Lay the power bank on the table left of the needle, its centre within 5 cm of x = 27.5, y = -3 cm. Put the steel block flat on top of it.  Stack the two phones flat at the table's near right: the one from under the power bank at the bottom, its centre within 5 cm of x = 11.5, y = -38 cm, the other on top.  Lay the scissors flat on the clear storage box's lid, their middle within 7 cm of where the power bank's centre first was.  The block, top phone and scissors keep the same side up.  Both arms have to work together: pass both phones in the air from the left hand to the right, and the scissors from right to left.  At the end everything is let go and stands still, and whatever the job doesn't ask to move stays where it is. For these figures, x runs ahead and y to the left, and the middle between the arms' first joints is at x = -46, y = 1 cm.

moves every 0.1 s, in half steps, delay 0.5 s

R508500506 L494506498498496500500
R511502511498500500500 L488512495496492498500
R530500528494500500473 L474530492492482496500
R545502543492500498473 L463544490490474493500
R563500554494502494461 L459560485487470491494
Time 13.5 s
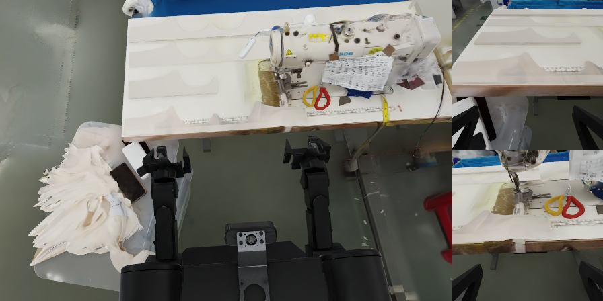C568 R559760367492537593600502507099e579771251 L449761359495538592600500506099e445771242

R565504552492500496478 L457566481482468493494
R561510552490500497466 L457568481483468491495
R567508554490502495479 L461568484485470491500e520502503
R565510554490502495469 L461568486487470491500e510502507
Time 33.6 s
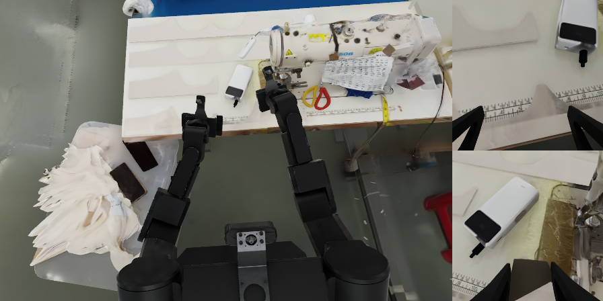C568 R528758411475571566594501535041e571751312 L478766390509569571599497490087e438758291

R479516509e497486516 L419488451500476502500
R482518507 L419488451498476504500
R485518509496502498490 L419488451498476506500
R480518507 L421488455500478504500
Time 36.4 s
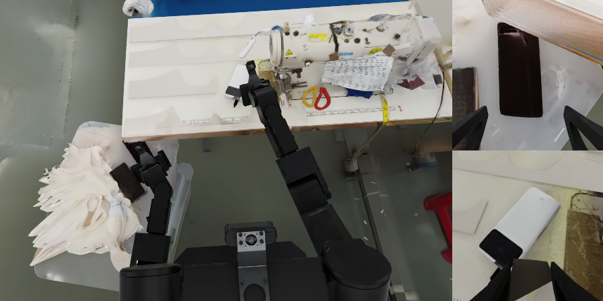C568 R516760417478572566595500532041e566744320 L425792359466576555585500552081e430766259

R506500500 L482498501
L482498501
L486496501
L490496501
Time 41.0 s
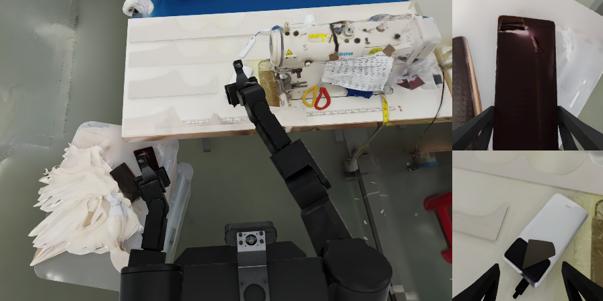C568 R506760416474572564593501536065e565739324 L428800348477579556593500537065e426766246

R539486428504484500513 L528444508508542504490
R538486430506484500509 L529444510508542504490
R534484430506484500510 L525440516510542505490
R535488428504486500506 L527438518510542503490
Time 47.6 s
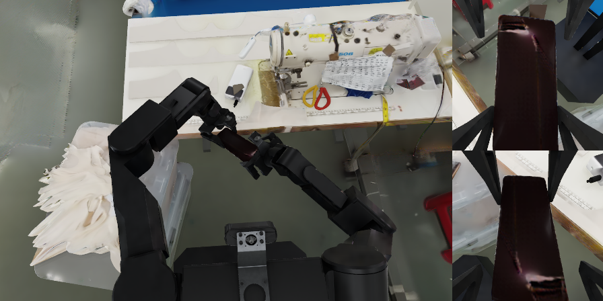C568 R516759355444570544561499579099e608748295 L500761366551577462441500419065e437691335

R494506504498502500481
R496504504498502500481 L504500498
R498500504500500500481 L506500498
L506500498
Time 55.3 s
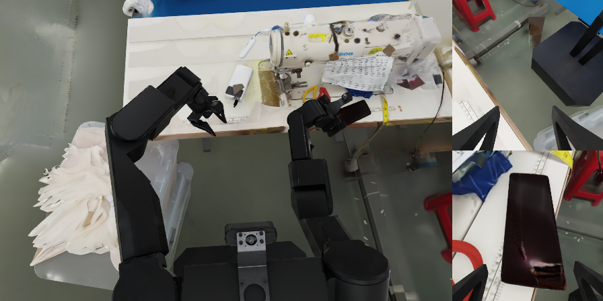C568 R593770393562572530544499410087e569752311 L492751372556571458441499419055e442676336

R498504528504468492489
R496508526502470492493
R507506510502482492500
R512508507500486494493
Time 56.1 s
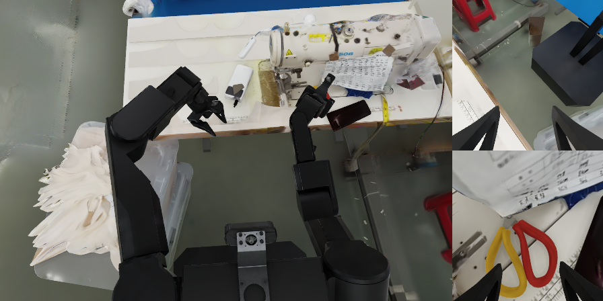C568 R581766410542569559580503440059e573752310 L492751372556571458441499419055e442676336

R512514501498490494500
R514516501498490494500
R516518501498492494500
R518518497496496494500
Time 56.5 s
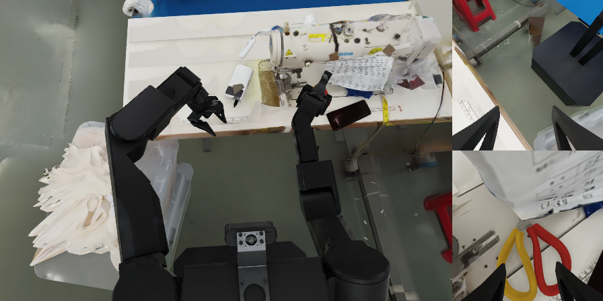C568 R578766414535567566587503450051e575752310 L492751372556571458441499419055e442676336

R518516493496500496500
R521510491
R520508493
R520508493
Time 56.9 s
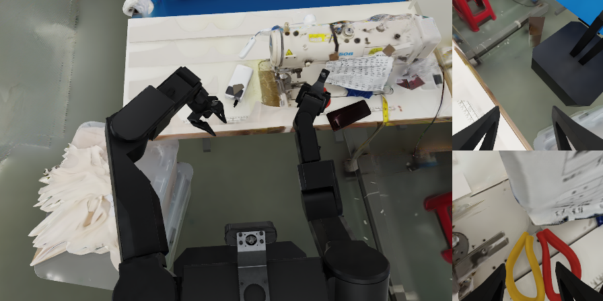C568 R576766416530565570590504457051e576751310 L492751372556571458441499419055e442676336

R520508493
R516508493
R508510493
R502508496
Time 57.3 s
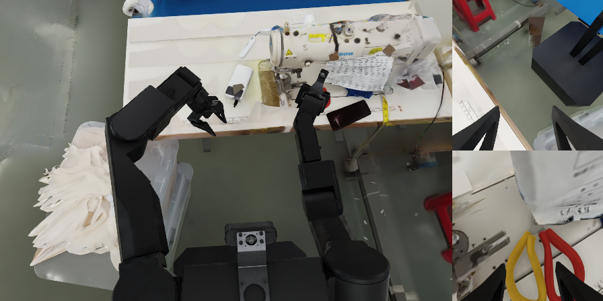C568 R576767417529565570591503459051e576751310 L492751372556571458441499419055e442676336

hold
hold
hold
hold
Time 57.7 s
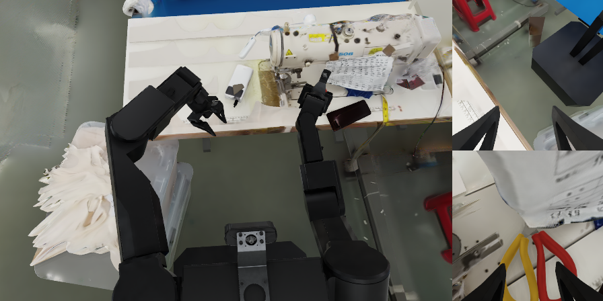C568 R579767416531565569591502458051e578751310 L492751372556571458441499419055e442676336

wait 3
R500504496494500502500
R502508492490500505500
R504506496494500504500
R504502500
R502504500
R500504500
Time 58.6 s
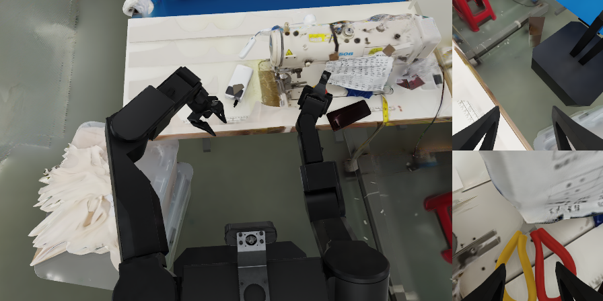C568 R579769415531566568591501458051e578752309 L492751372556571458441499419055e442676336

R500504502
R500504502
R500510500
R498514500
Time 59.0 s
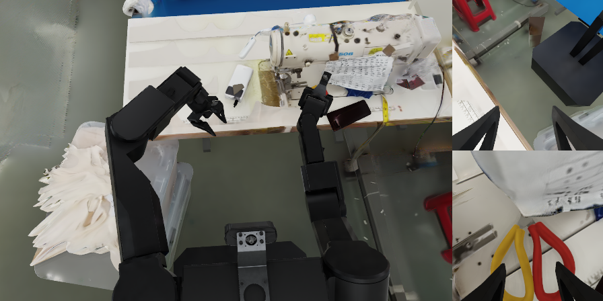C568 R579770414529569566591501458051e579752309 L492751372556571458441499419055e442676336

R498518500
R496520500
R496524498
R494524498
R494526496
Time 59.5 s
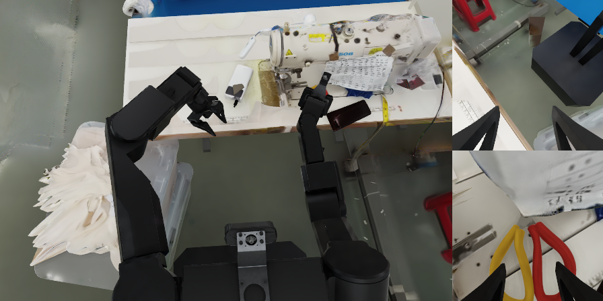C568 R579771415530569566591501458051e579752309 L492751372556571458441499419055e442676336

R492528496
R492524494
R490520493
R488514495
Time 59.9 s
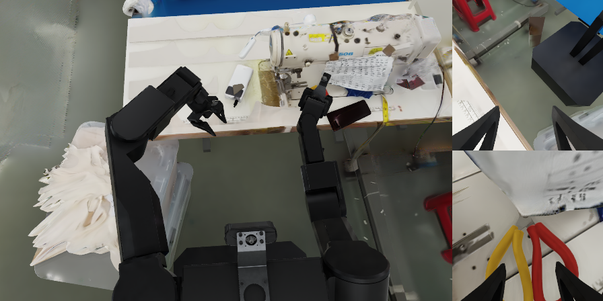C568 R580773415530568567591500458051e579752309 L492751372556571458441499419055e442676336

R488510497
R488510497
R488510497
R486508497498500502460
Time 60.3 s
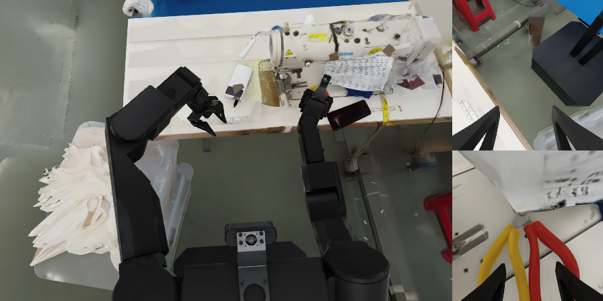C568 R581775415531568566591500458051e579752309 L492751372556571458441499419055e442676336

R488506497498498502460
R492504498500498500471
R498504498500500500482
R498504496500500500482
R498504498498500500482
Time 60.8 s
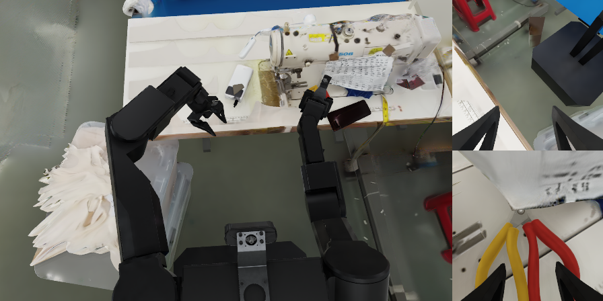C568 R581776415530569566591500458044e579752309 L492751372556571458441499419055e442676336

R498504498
R498504498
R498504498
R496504498
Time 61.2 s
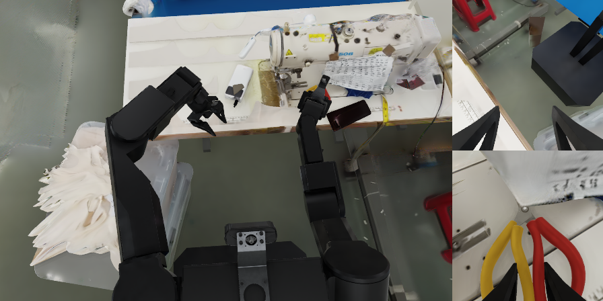C568 R580776415530569566591501458027e578752309 L492751372556571458441499419055e442676336

R498492500
R500482504
R502460506
R504440506
R500428498508494499490
R499424486510488497490
R500434464512478495490
R509452446510472493490
R506462438510468495490
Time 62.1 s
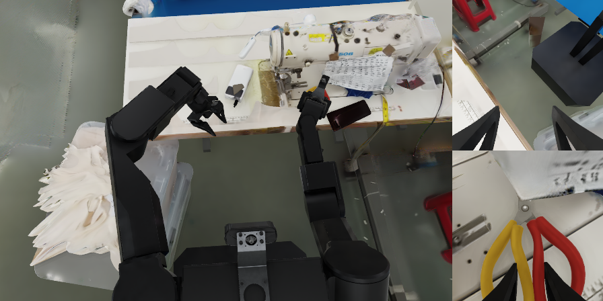C568 R579776413528572563591500458027e578752308 L492751372556571458441499419055e442676336

R498458444512468497490
R485450451512468497490
R479448453512468495490
R471452456512468495490
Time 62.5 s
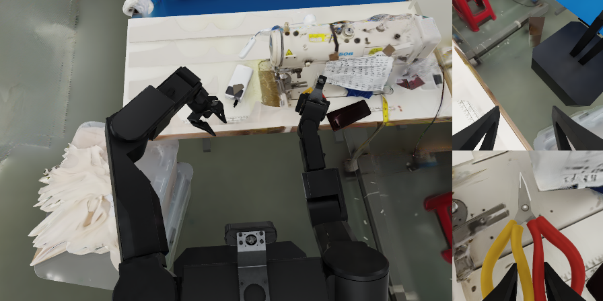C568 R574770407520573565595501470027e581755304 L492751372556571458441499419055e442676336

R465458456510470497490
R458458459508470497490
R454458461508468497490
R456458461510468497490
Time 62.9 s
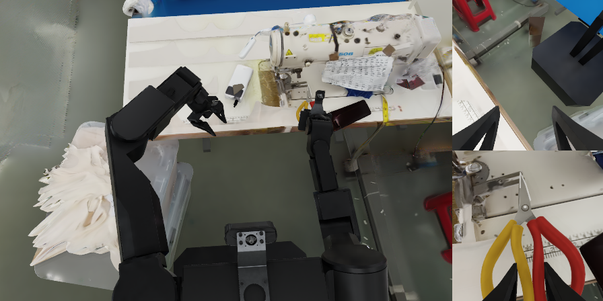C568 R570770394504573569600502492027e590760291 L492751372556571458441499419055e442676336

R458462459510470497490
R457466457508470497490
R453466457508468497490
R455464457508468499490
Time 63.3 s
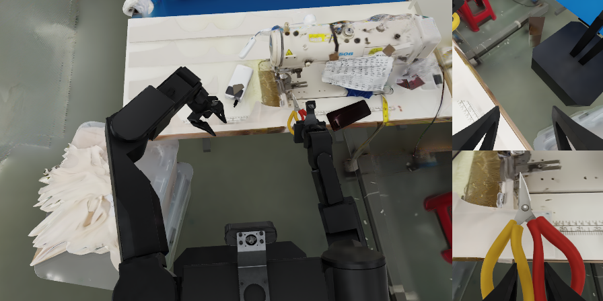C568 R560767384489572568599503514027e595761284 L492751372556571458441499419055e442676336

R457466457508470499490
R455468457508470497490
R451470455506468496490
R451470455508468499490
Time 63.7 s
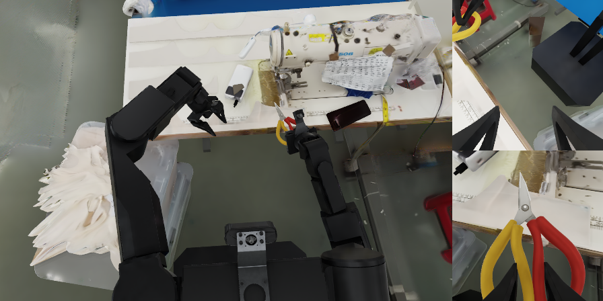C568 R549765375474571565594503534027e598761280 L492751372556571458441499419055e442676336

R455472457508468499490
R452476461506470496490
R456476473506474496490
R469474488508482500490e518480529
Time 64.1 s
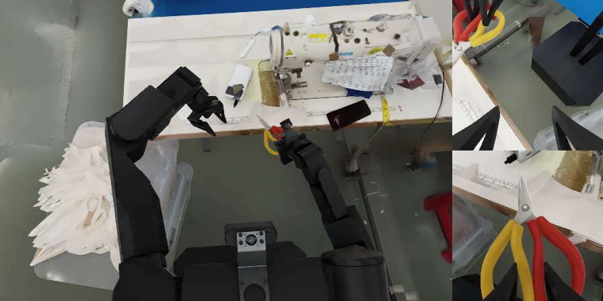C568 R538763365461571559585503553027e600760278 L492751372556571458441499419055e442676336

R472470504508488500490e512480537
R475468512510488497490
R475468516510488499490
R477476515506490500490
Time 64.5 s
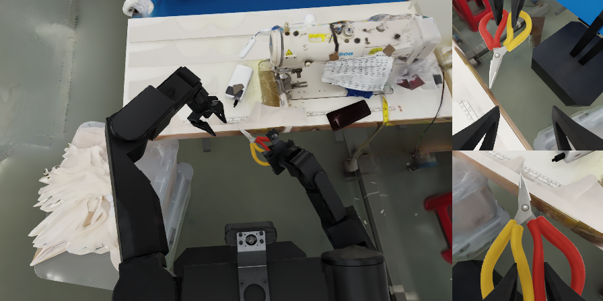C568 R528762356450571549572503569027e600760279 L492751372556571458441499419055e442676336

R479478515506494500490
R481478517506494500490
R481480515506494500490e502484534
R483480517506496500490e506482534
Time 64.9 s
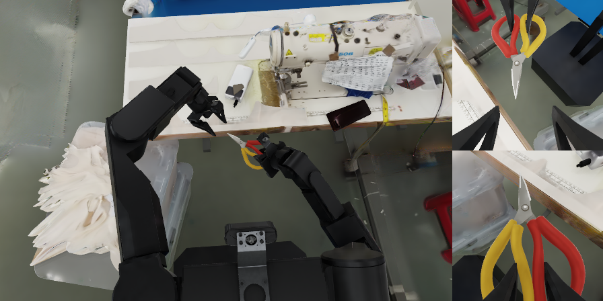C568 R521761354446571545566502575027e600759282 L492751372556571458441499419055e442676336

R485480515506494498490
R491482517506496498490
R499482518
R501482514
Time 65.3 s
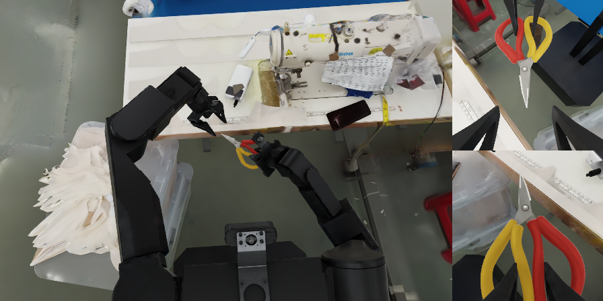C568 R517760354443570543562502578027e599758285 L492751372556571458441499419055e442676336

R501482512
R499480512
R501482512
R501484512
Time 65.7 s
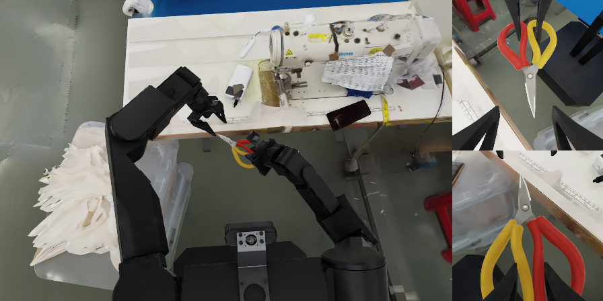C568 R515760354443570542560502580027e599757289 L492751372556571458441499419055e442676336

R504492506
R502496502
hold
hold
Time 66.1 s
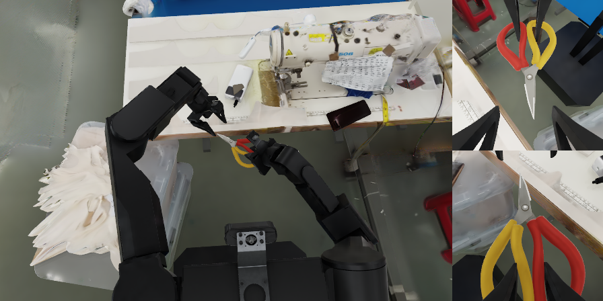C568 R514759355443570542560501580027e599757289 L492751372556571458441499419055e442676336

hold
hold
hold
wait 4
L506508492500496500500
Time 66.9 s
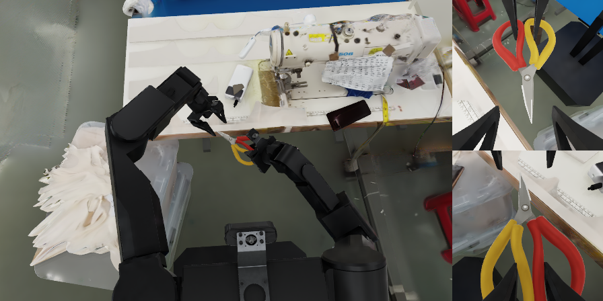C568 R514757356442569543560500580027e599756291 L492751372556571458441499419055e442676336

L515514485500494500500
L525514478498494496500
L520524469496496496500
L510520475
L505512482498500496493e492502498
L507510486498500496493e500496500
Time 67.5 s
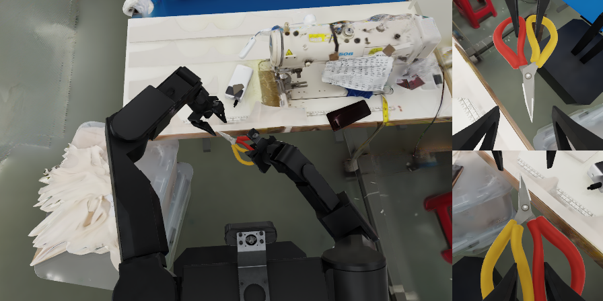C568 R514757356443569543560500580027e599756291 L493752372556573461443500418055e442676336

L495520484498502504495
L503512486
L505510486
L507510484
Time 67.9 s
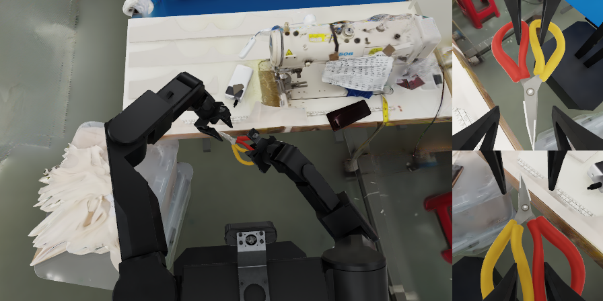C568 R514757356443570543560500580027e599756291 L498755369559571462445501416054e440680336

L509510485
L507510484
L505508486
L503504488498502500460
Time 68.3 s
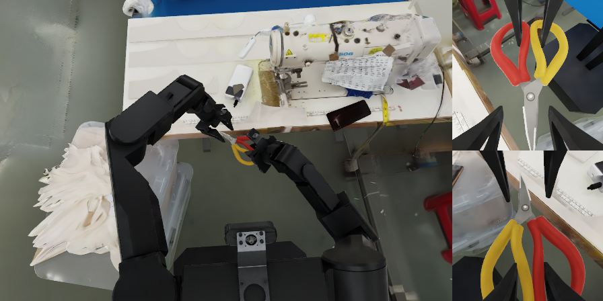C568 R514757356443570543560500580027e599756291 L499757368559572462446500416048e440680336

L503504490498502500460
L503502488498502498466
R496502496 L502502492498502498481
R496502496 L505502490498502498482e502496500
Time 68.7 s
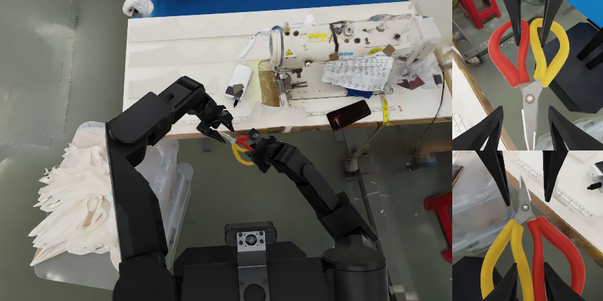C568 R514757356443569543560500580027e599756291 L499758368559572462446500416048e440680336

R494502496 L505502490498502498482
R494502498 L502498494
R494500498 L500498492
R496500498 L502498494
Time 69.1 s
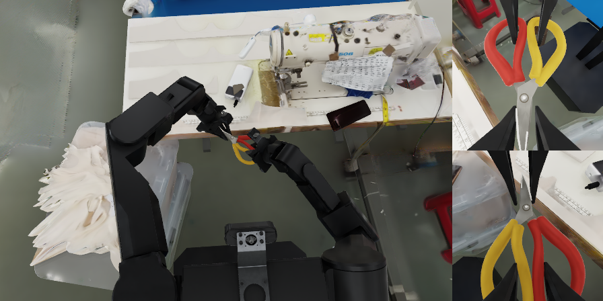C568 R515757357443570544560499580027e599756291 L499758367558572462446500416019e440680336

R496500498 L502500494
L504500494
L504500494
L504498496
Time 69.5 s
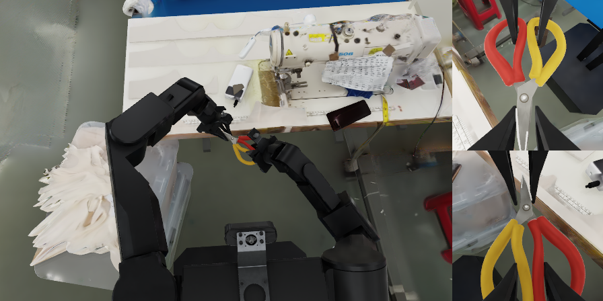C568 R515758356443570543560499580026e600755291 L499759367559571462446500416019e440681336

L504498496
L504498496
L504498496
L504498496
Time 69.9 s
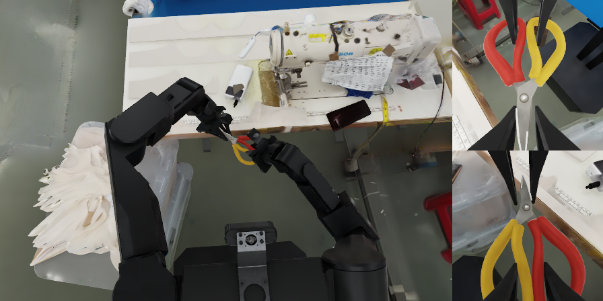C568 R515758356443570543560499580026e599756291 L499759367559572462445501416019e440680336

L504500496
L504500496
L504498496
L504498496
L506498496
L504498496
R498498502500500502514 L504498496
R498498500500500502510 L504498496
R498498500500500502509 L504498496
L502500504500498500483
L502500504500498500483
L502500504500498500483
R504486498
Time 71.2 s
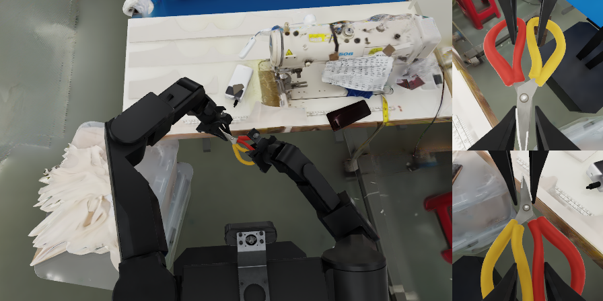C568 R515757356443569543560499580032e599756291 L499759367558572462445500417018e440680336

R508472495
R515462491500500498507 L500502504
R517454487502500500507 L496504508
R519462491506498500521e535474512 L478506505
